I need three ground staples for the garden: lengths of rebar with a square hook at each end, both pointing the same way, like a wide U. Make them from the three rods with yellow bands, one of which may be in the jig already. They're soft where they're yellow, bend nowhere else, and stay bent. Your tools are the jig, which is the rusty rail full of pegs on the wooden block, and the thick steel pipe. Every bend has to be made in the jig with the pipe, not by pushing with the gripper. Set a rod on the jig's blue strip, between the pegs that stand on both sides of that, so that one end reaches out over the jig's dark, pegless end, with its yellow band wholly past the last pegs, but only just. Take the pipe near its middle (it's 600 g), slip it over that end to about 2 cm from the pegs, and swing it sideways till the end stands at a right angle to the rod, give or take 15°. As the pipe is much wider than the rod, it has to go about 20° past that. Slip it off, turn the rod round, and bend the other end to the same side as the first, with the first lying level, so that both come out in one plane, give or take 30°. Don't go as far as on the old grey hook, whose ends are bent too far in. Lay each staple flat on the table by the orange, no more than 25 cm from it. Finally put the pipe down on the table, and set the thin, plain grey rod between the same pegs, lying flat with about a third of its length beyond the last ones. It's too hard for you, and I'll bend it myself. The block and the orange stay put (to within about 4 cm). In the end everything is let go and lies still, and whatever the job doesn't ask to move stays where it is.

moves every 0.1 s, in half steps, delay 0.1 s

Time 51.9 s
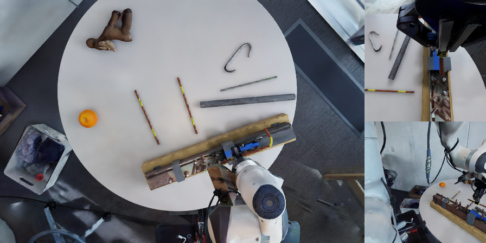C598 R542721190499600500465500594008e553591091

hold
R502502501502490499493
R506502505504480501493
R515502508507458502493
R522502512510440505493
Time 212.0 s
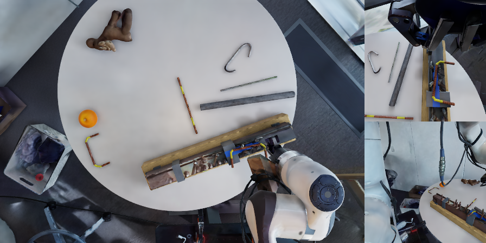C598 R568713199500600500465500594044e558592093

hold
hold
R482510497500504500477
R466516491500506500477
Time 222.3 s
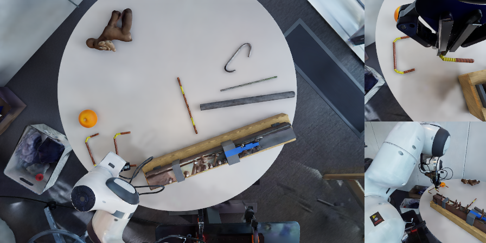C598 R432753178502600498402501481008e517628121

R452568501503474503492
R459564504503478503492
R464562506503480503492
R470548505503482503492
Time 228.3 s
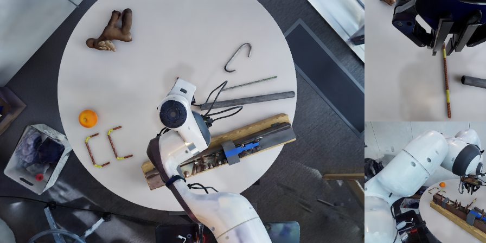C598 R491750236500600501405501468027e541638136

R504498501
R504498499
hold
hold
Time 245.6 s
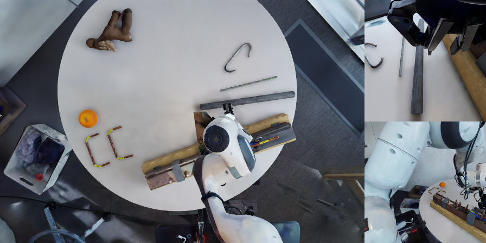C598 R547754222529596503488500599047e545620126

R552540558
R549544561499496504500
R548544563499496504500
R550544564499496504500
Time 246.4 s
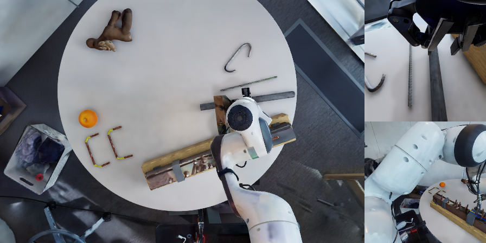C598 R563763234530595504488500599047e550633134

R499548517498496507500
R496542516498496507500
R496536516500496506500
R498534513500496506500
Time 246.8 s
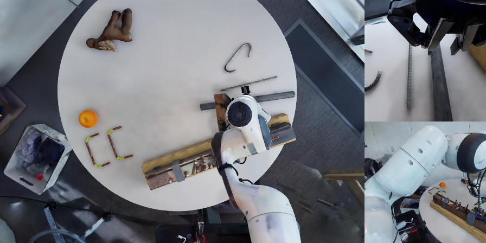C598 R563768235530595503487501599047e551636136

R498532513500496506500
R497532511500496508500
R498532513500496508500
R498528513502496508500
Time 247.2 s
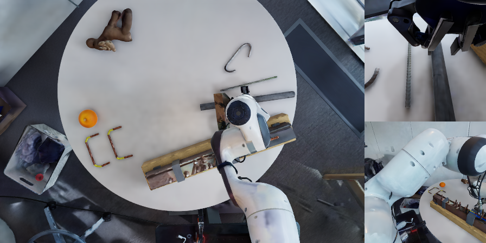C598 R563771235530595502487502599047e551638137

R498522513502496508500
R498518513502498508500
R496514514502498508500
R496514514502498508500
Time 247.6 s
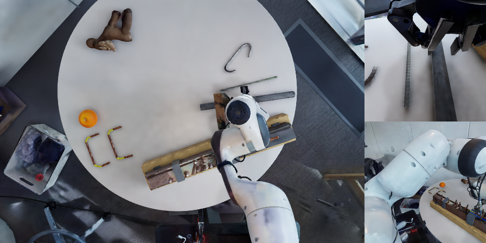C598 R563771235530595503487501599047e551639137

R495514512502498508500
R496514509500496506500
R500510506
R499506504
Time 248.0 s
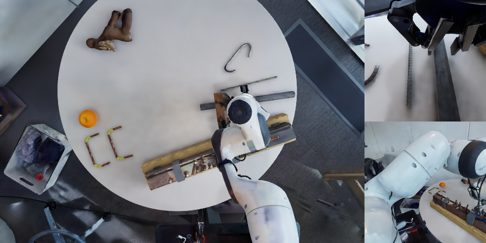C598 R563773236528596503486501599047e551641138

R497502503
R496500499
R495498497
R495498497
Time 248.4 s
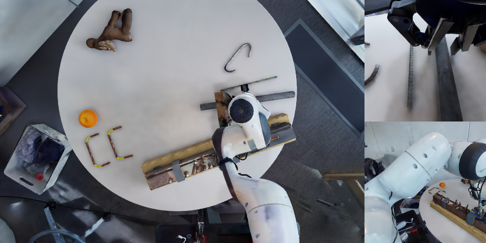C598 R563773237527596503485501599047e551641138

R497498497
hold
hold
hold
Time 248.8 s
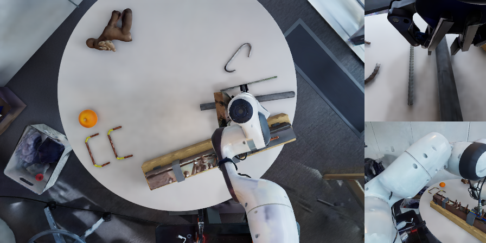C598 R563773237527596503485501599047e551641138

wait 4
R499498498500502500460
R499498498500502500460
R499498498500502500460
R499498498500502500468
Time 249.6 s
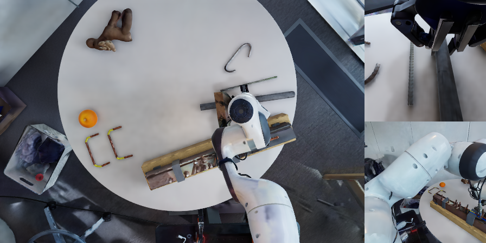C598 R563773237527596503486501599027e551641138

R499498498500500500473
R499498498500500500473
R499498498500500500473
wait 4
R502476499
R502452501
R514414513
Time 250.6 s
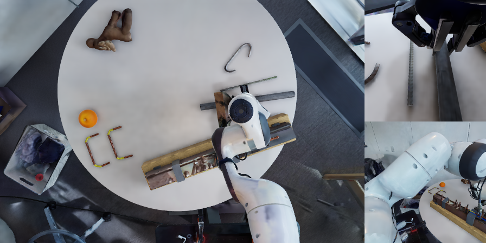C598 R563773237527596503486501599028e552640138

R528378525500498500490
R554358542500494500490
R573354558499490498490
R599368552499488498490
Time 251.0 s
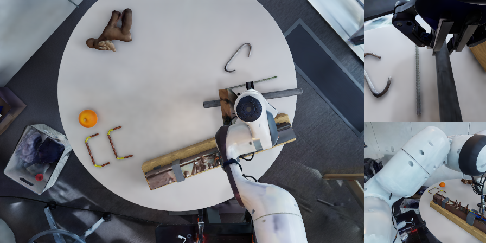C598 R568758242526596504485500599028e555635136

R613386544499488498490
R612416519498488501490
R602438501498490501490
R592450488498490501490
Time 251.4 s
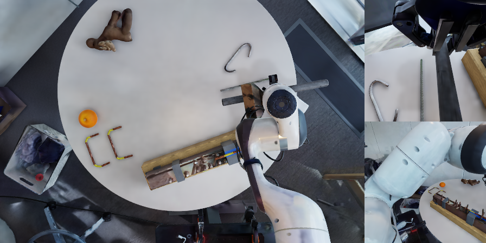C598 R586745245526596506480500598028e561631133

R561462488499492498490
R555462482500492500490
R558460477500490500490
R571456473502490499490
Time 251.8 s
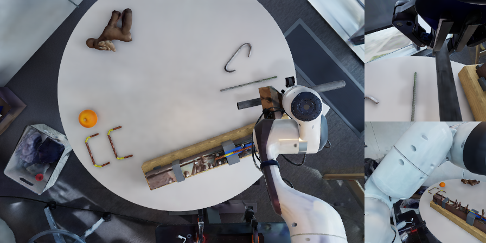C598 R598742242526596504477502597028e566628131

R561458480502492499490
R567458478504492499490
R568458476504490501490
R576456474504490501490
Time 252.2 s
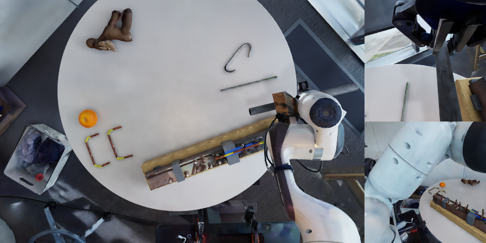C598 R608739238526596505475502597028e570625129

R562460478504492501490
R565458479504492499490
R567456478504490499490
R574454476504490499490
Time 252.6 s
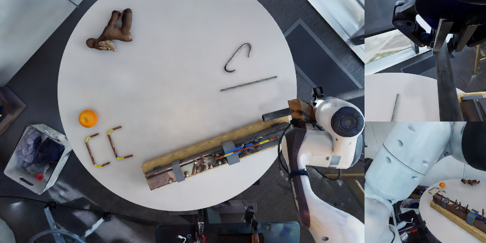C598 R618737234526596505473502596028e574623126

R561458482504490499490
R565458481504490499490
R569458480504490501490
R577456477504490501490
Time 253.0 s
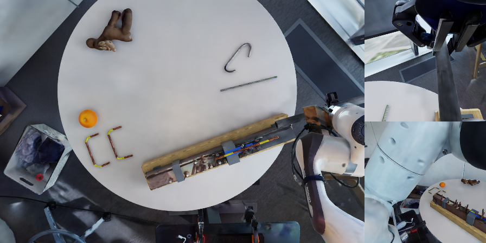C598 R630734230525597506470502595028e578621123

R561460482504492499490
R553480480504492499490
R537498479506492498490
R523502485506492498490
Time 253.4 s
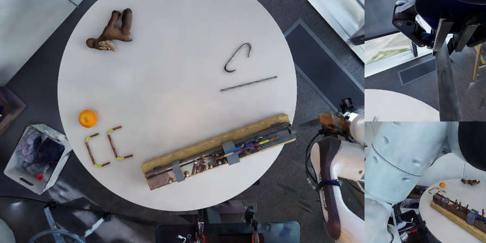C598 R638734226525597507468502595028e581620121

R507508490504494499490
R494506495504494499490
R490506501504496499490
R489504505505496496490
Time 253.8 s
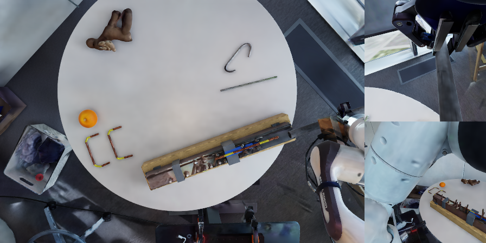C598 R637738223524597507467502594028e582620121

R496498507505496496490
R496496509505498494490
R498494509505498494490
R496494509505498494490
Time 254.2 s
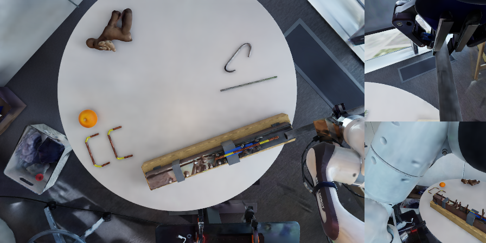C598 R635741222523597507466501594028e582620121

R496494509505500494490
R498494509505500494490
R503490510505500494490
R505486511504500493490
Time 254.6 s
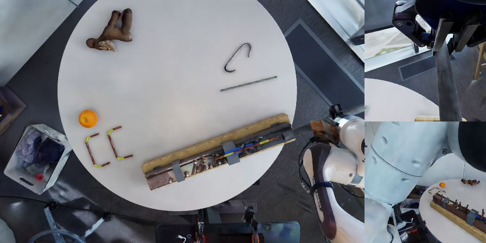C598 R633742222522597507465501594028e582620121

R508484512504502493490
R510482514504502493490
R510482514504502493490
R512482513504500493490
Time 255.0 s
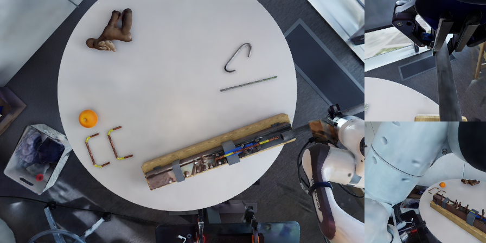C598 R633742222522597507465501594028e581620121

R512482511504500493490
R510484507502500493490
R507486504
R504492501
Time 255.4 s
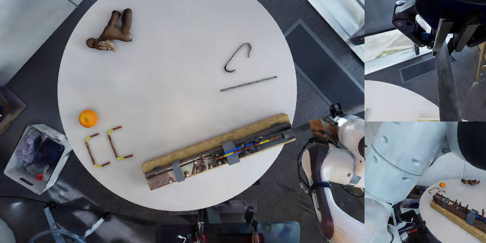C598 R634740223525596509465500594028e581620122

R502496499
hold
hold
hold
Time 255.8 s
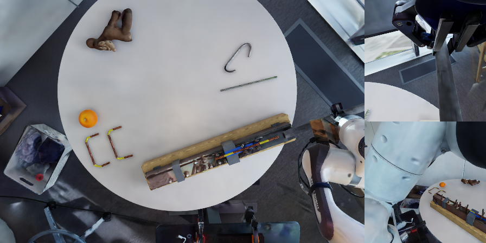C598 R635740223526596509465500594028e580619122

hold
R493510496
R486520494
R474520489
R464516485
R455510482
R448504478
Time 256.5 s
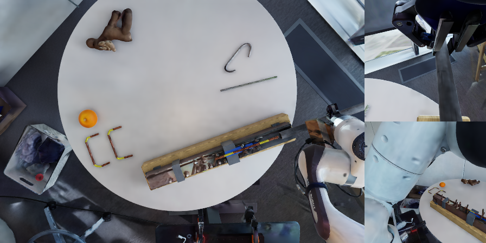C598 R630743222526596508465501594028e579619122

R445496475
R442492471
R443492475502496501490
R445492483502492501490
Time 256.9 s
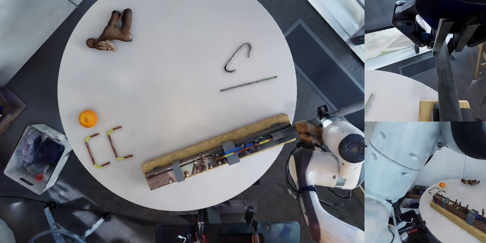C598 R621743220526596509464501593028e575616121

R455494503502484501490
R464494521501476502490
R469496536501468502490
R470496548501462502490
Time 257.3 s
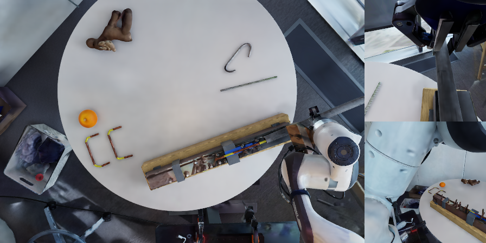C598 R616742222525596511457501590028e574615120

R473498556501460502490
R473500564501460502490
R475506566501460502490
R475510566501460502490
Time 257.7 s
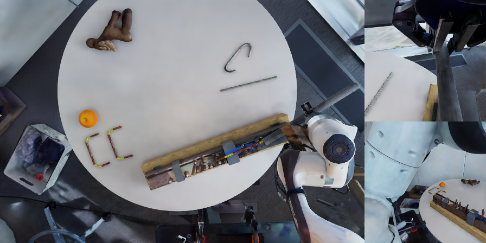C598 R610740229523596516440501580028e574616121

R473514564501460502490
R471514563501458502490
R466512562501456504490
R464510561501456504490
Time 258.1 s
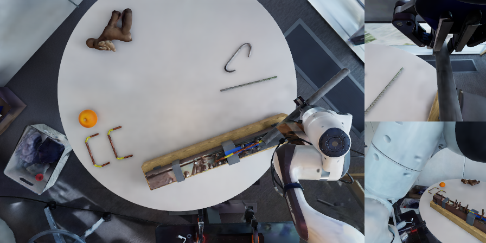C598 R605741235520596519429501571028e574619123

R461510559501456504490
R461510557501456502490
R458510554501456502490
R457510552501456502490
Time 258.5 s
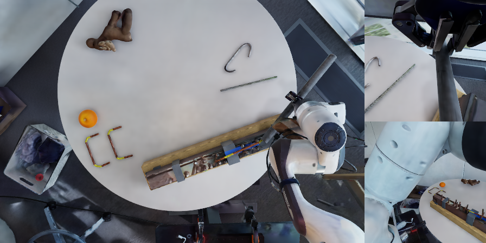C598 R598741241516596522417501556028e575622125

R454510549501456502490
R455510546499456502490
R454510543499456502490
R454510541499456502490
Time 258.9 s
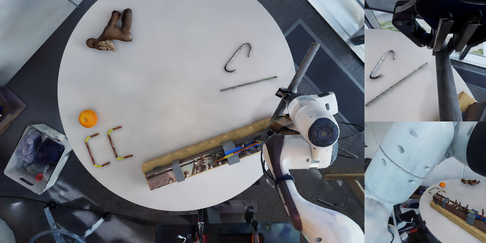C598 R590741246512596525408501540028e575624126

R452508537499456502490
R454508534499458502490
R453508531499458502490
R452506529499458502490
